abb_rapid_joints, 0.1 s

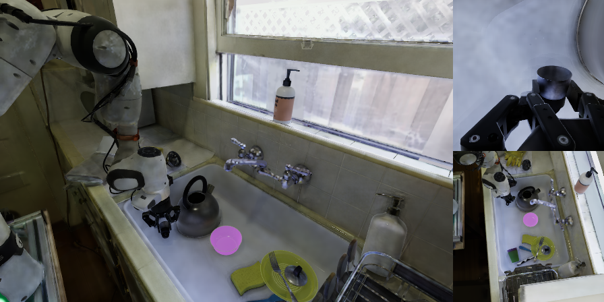R joints 11 47 9 -137 46 189 85, 403 88 -113, 3 1 -100, 91 -41 2, 39. Camera 173 -534 559, 58 67 -47, 76 -65 1
MoveAbsJ [10.6,46.7,9.2,-137.4,45.7,189.4,85.4], vmax, fine, tool0;
g_MoveTo 38.8;

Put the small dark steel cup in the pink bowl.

MoveAbsJ [11.5,42.9,8.2,-140.5,46.1,187.1,85.5], vmax, fine, tool0;
g_MoveTo 0.3;
